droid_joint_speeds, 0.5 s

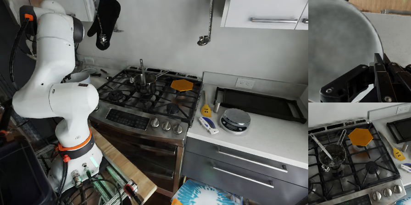R joints 51 41 29 -83 -27 111 60, 219 653 159, 6 -13 -99, -43 89 -15, 5. Camera -77 -520 656, 58 56 -59, 68 -73 -2

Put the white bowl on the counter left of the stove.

[0.08, 0.24, -0.07, 0.11, -0.06, 0.13, 0.04, 1.00]
